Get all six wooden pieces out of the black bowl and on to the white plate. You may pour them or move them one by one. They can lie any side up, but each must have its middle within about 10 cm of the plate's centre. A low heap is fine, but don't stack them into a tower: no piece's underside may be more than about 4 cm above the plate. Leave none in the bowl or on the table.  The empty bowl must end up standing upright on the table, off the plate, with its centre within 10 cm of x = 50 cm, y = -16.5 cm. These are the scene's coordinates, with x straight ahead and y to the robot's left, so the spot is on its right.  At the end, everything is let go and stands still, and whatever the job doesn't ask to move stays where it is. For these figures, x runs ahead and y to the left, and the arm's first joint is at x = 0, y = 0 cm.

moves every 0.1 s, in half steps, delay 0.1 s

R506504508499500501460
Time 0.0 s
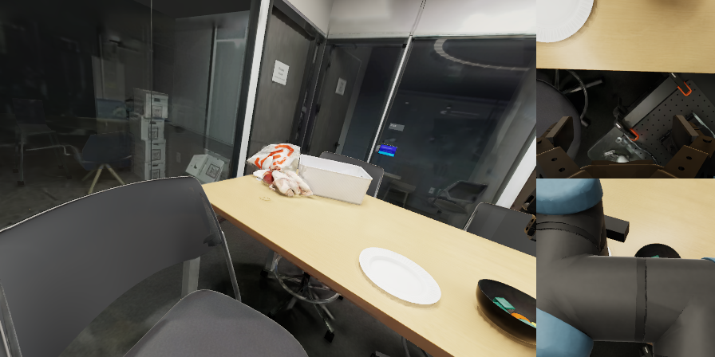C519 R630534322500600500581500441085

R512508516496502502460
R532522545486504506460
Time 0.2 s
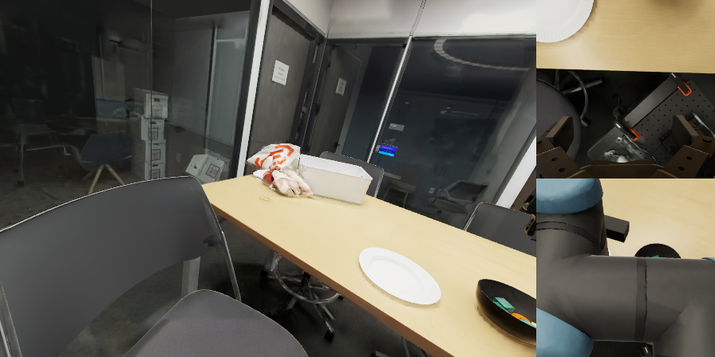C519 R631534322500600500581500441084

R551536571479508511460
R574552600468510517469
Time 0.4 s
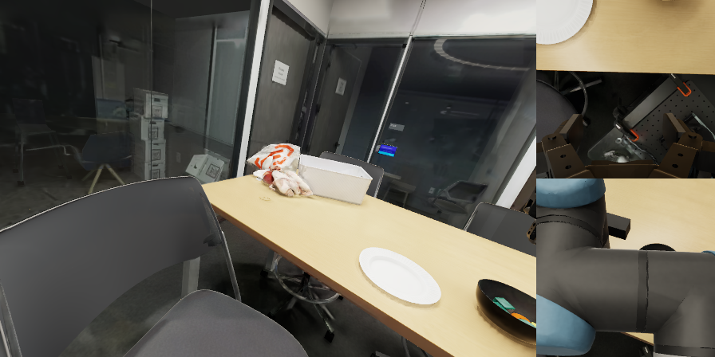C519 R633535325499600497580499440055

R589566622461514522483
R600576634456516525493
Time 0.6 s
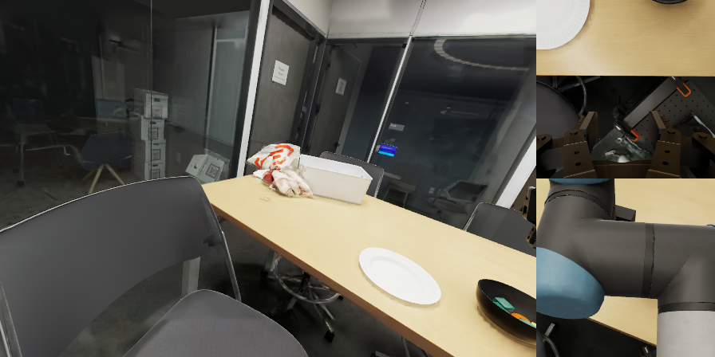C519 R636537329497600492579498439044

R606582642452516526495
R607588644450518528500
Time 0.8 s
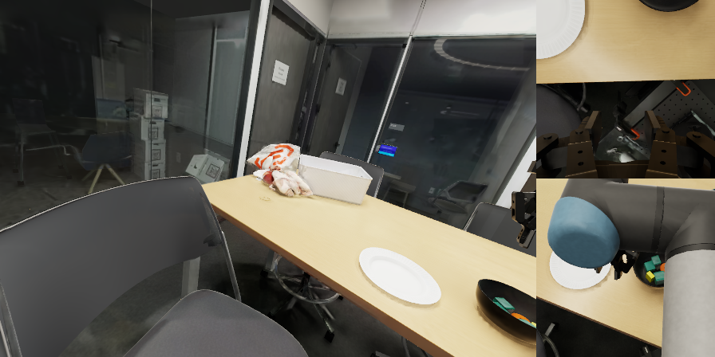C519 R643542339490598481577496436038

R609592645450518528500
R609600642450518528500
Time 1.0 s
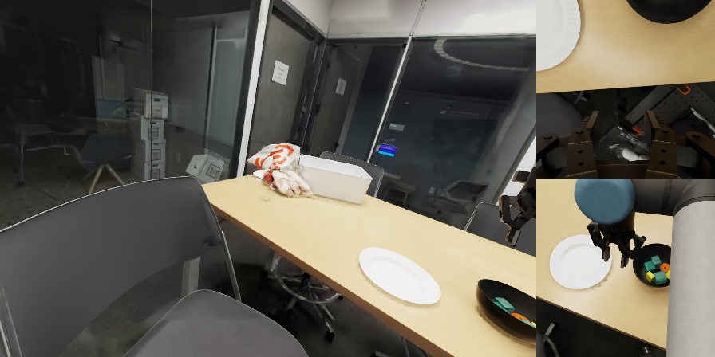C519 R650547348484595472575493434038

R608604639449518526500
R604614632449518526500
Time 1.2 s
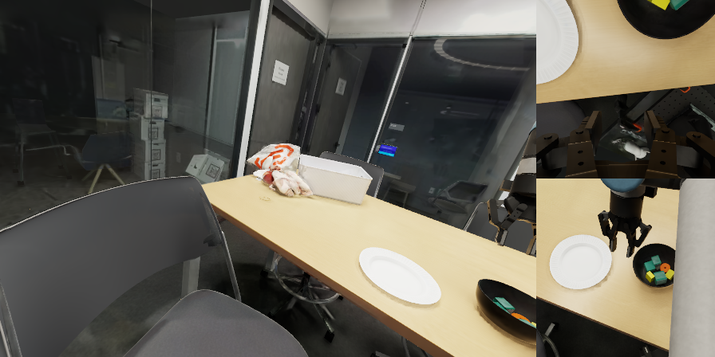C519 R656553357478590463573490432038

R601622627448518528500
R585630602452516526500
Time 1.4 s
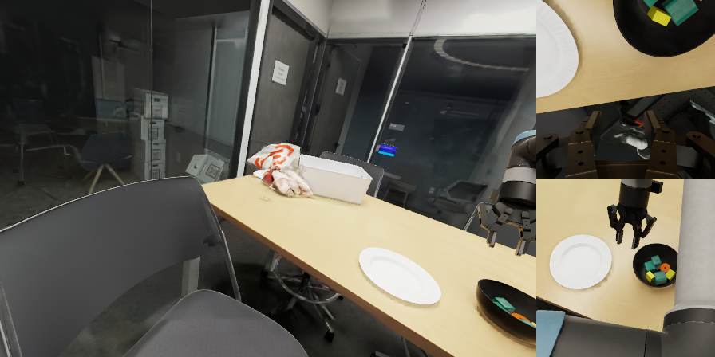C519 R663559365472584455571487431038

R573634580456516525500
R550614549466512520500
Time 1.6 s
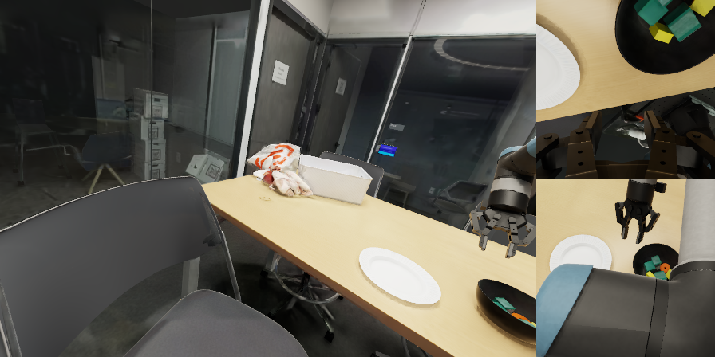C519 R668567372466578448570484430038

R529590524474510514500
R516560509483506509500
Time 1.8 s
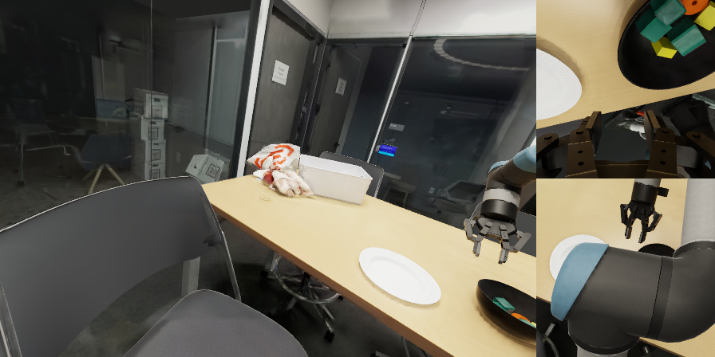C519 R671574374461573443569482430038

R506536503489504506500
R503520500494502503500
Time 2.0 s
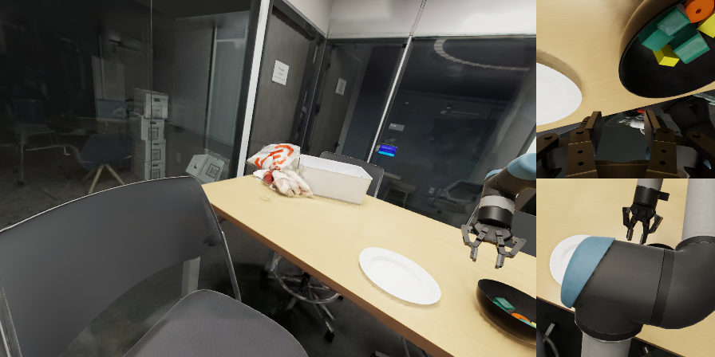C519 R671576375460571442568481430038

R501512499
R500508500
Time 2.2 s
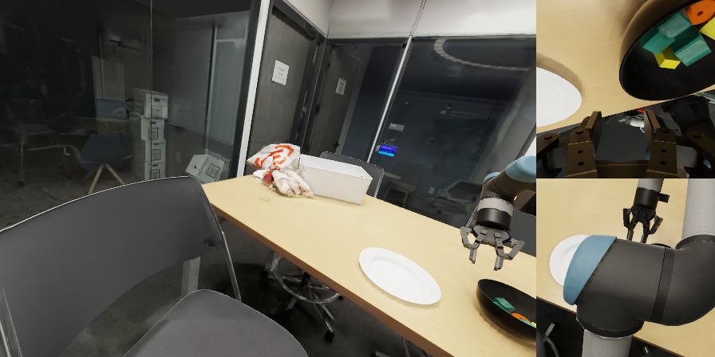C519 R672577375459570441568480430038

R500506500
R500504500
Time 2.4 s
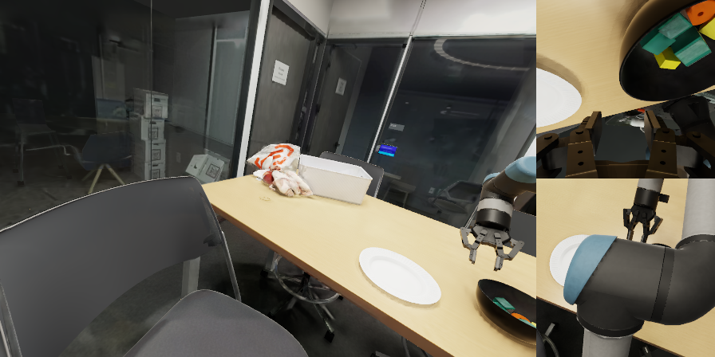C519 R672578375459570441568480430038

hold
hold
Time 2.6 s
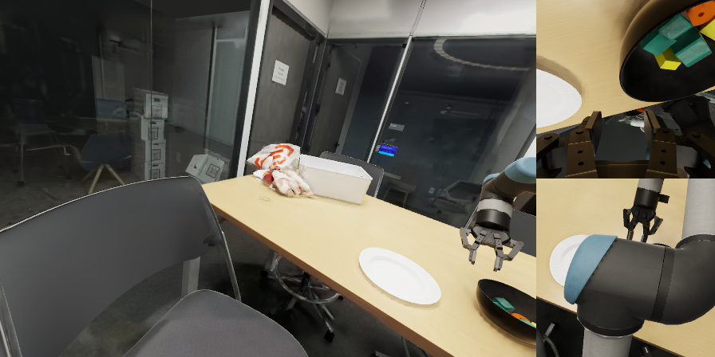C519 R672578375459569441568480430038

hold
hold
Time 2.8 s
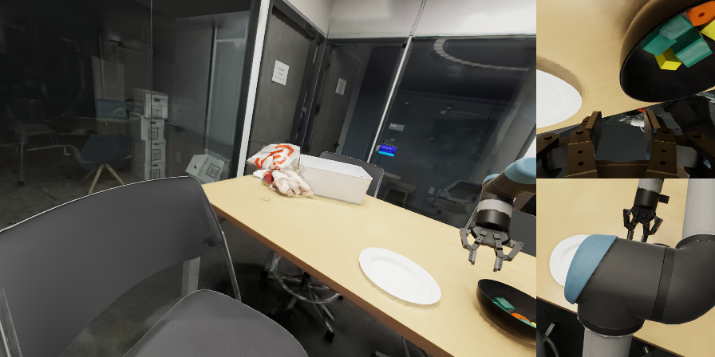C519 R672578375459569441568480430038

R497508497
R496518496
R491542489
R486562482
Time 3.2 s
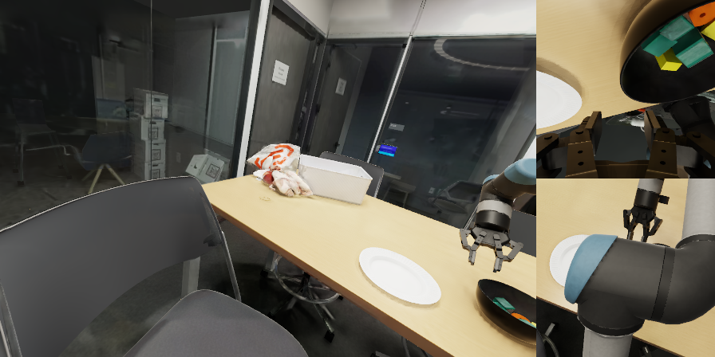C519 R671580374459569441568480430038

R485574478
R485580472
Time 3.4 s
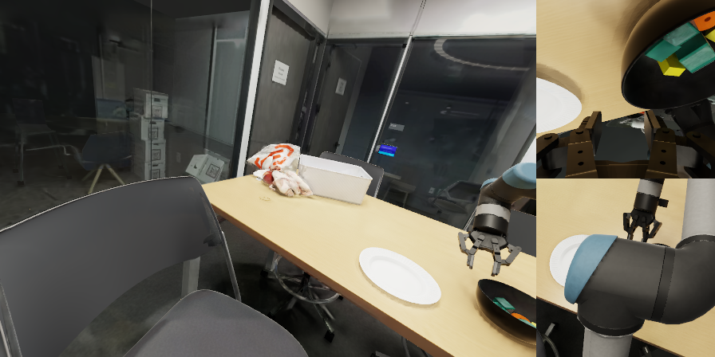C519 R671584373459569440568480429038

R486572474
R488564475
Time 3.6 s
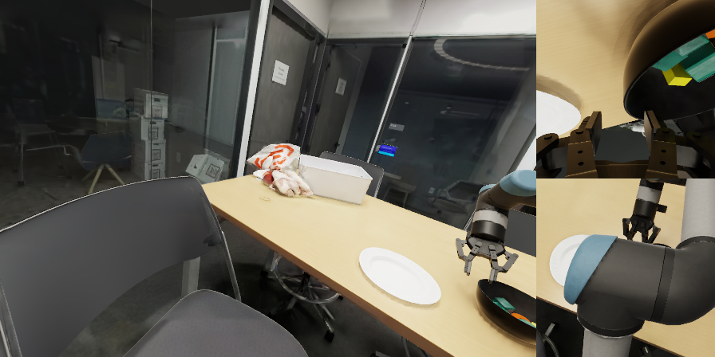C519 R670588372459569440568480430038

R491546481
R494532486
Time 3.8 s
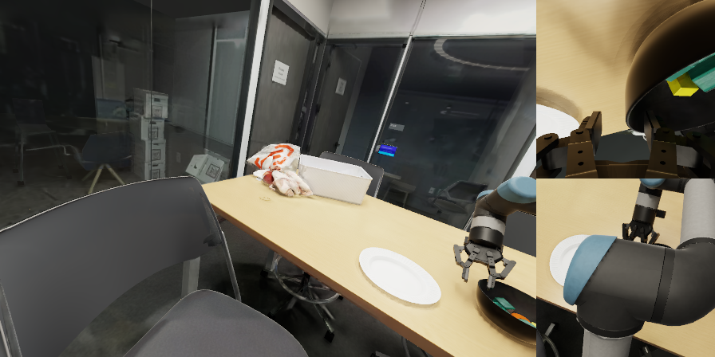C519 R669593370459569440568480429038

R497516492501500499462
R500506494501500499462
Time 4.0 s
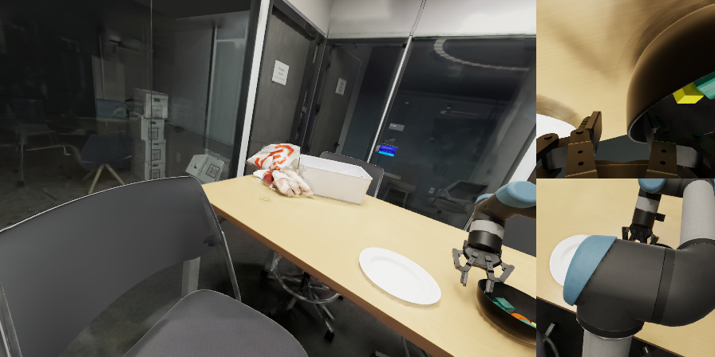C519 R669595370459569440568480429038

R500500497501500499462
R501496499500500500463
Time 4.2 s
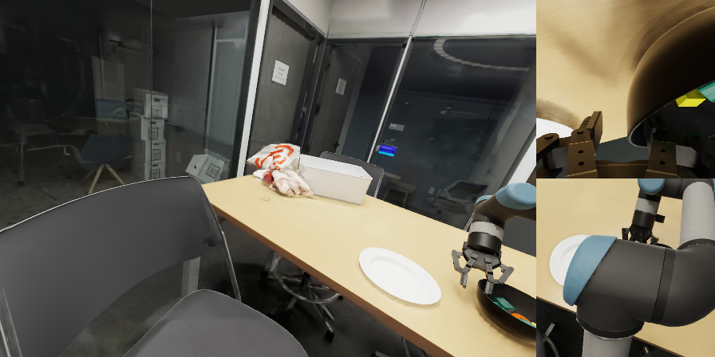C519 R669596369459569441568480429022

R501496499500500500478
R501494499500500500492
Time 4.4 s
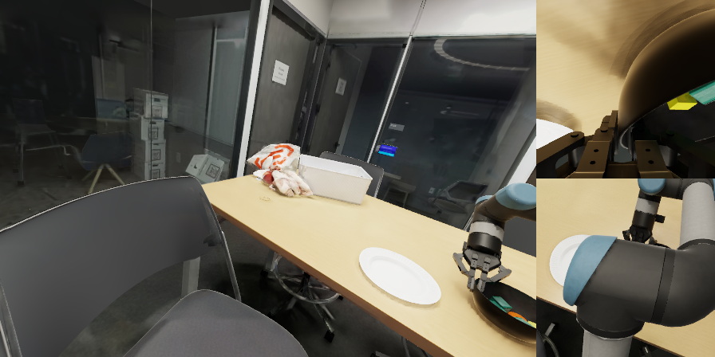C519 R669596369458569441568480429006

R500496500500500500494
R500496500501500499494
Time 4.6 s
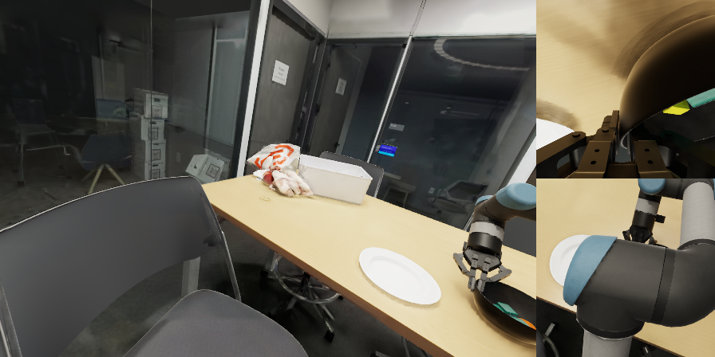C519 R669596369458569441568480429006

R500498500500500500494
R500490500
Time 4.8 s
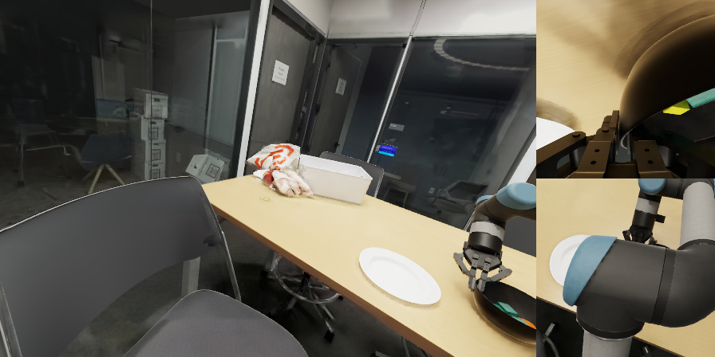C519 R669595369459569441568480429006

R499482501
R485454511
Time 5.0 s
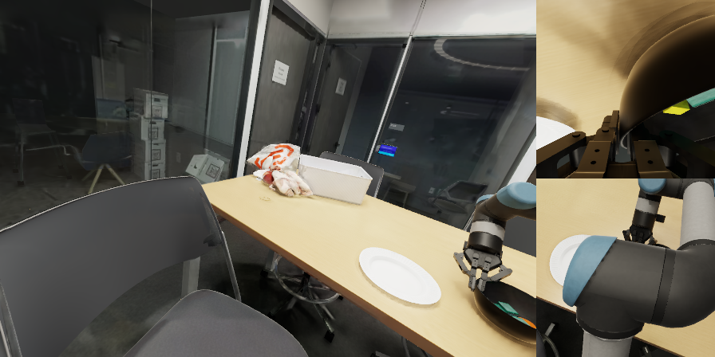C519 R669595369458569441568480429006

R471428520
R434410546
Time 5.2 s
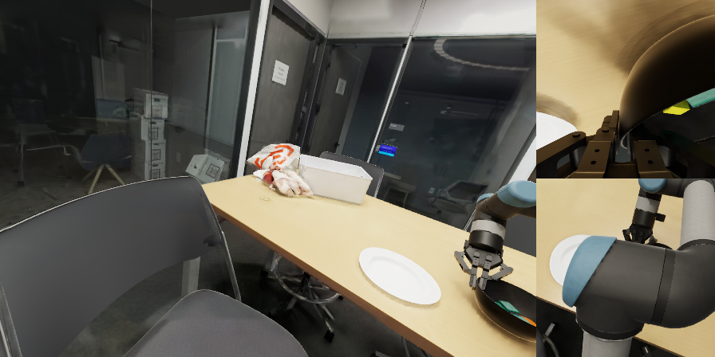C519 R668592370458569440568480429006

R401400570503498500494
R367408590511496499494
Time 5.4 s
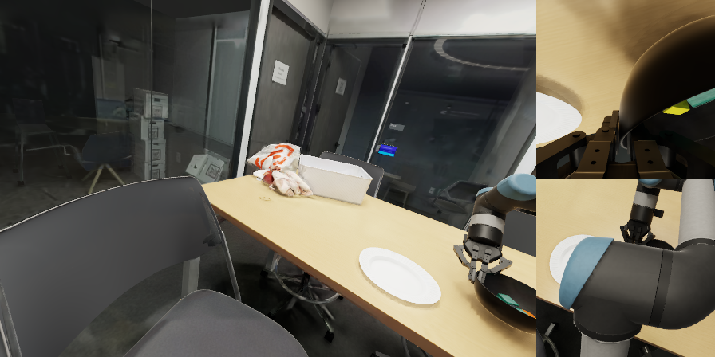C519 R665586372459569441568480429006

R342418605520492496494
R323436612537486495494
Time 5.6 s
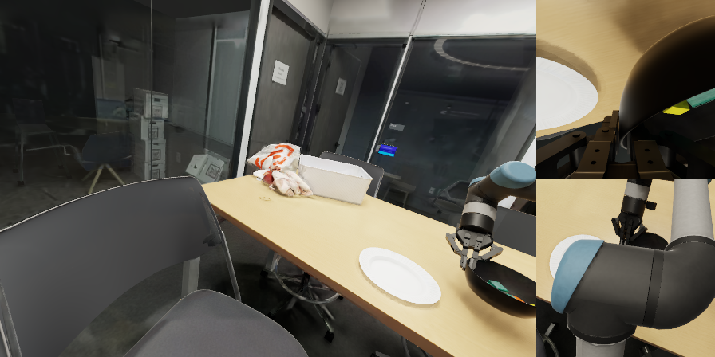C519 R659581376459570442568481429006

R311448615549480493494
R306464612561474493494
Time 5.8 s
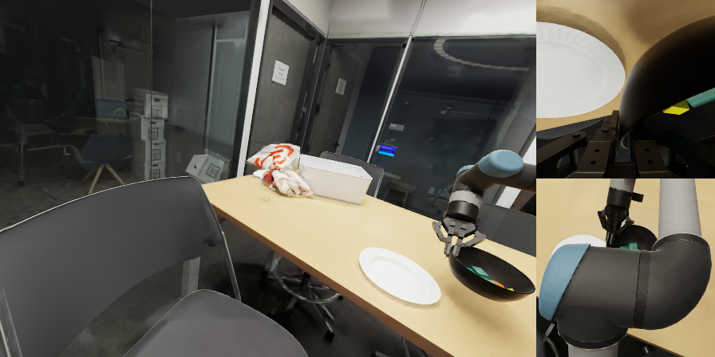C519 R646577385462575446570486430006

R301472611570470491494
R304486605576468491494
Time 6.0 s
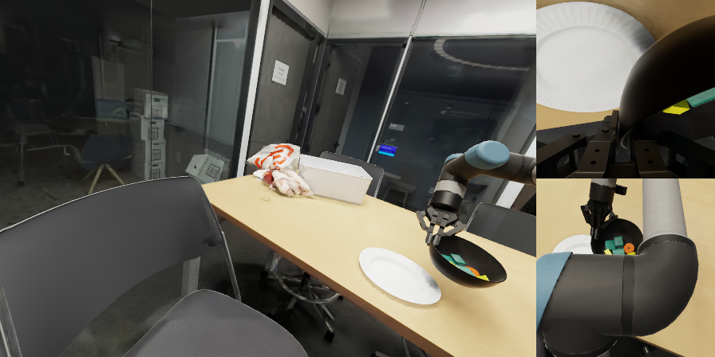C519 R635574392466583455574493433006

R306496600579468491494
R324506586575468492494
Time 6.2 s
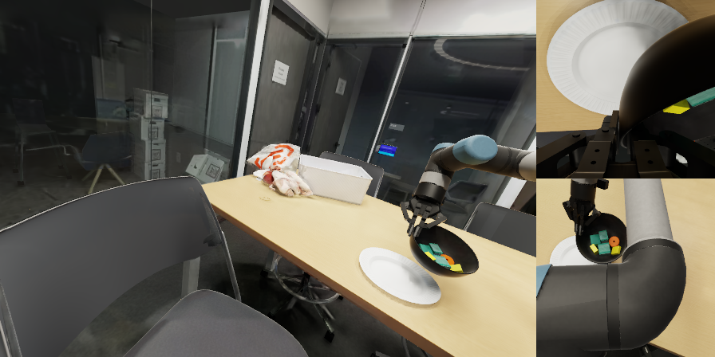C519 R623574398471590467578502438006

R342514572569470493494
R379514552554476495494
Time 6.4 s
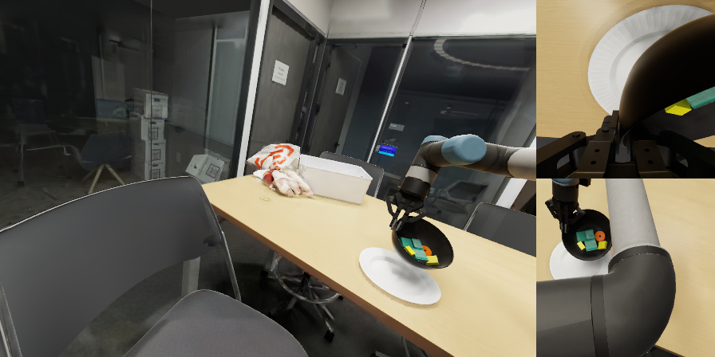C519 R613574403475594479582510444006

R411514535541482497494
R443510521525490499494
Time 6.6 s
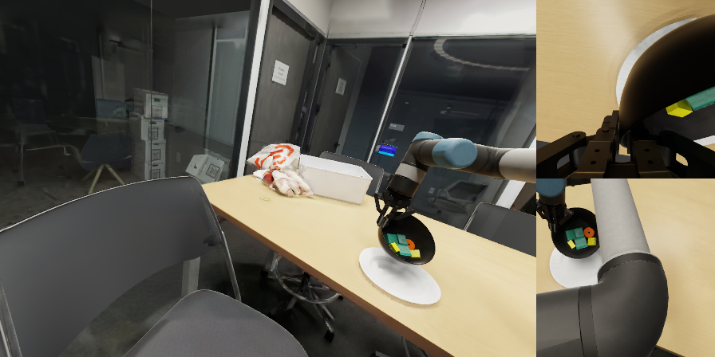C519 R606575406476597489585515449006

R466508510514494499494
R480506507508496500494
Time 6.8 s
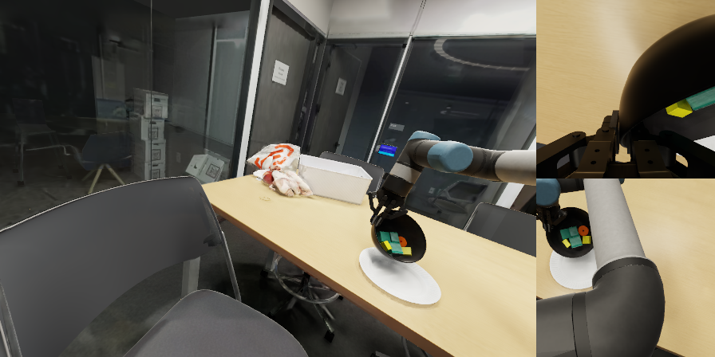C519 R604575407477597493586517452006

R489504503
R492504500
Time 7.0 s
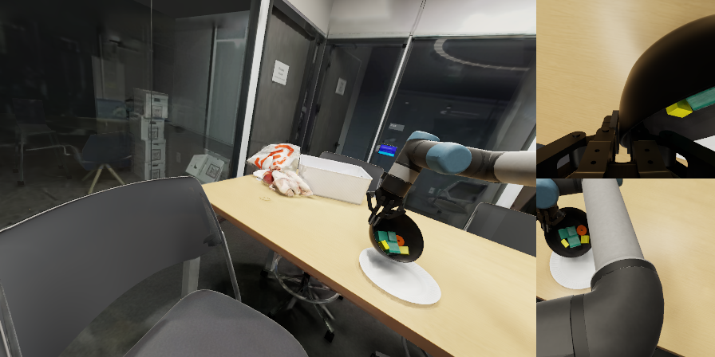C519 R603576408477597494586518452006

R494502500
R496502499
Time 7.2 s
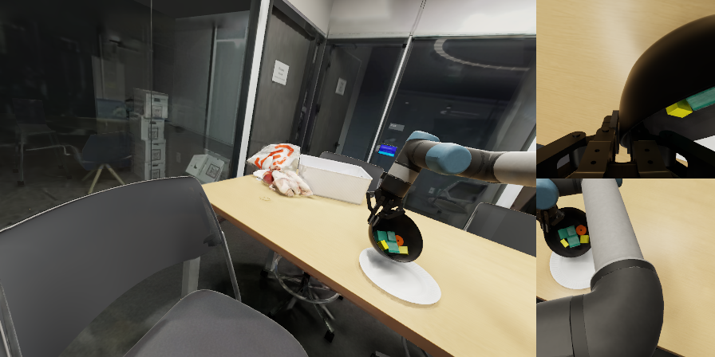C519 R603576408477597495586518453006

hold
hold
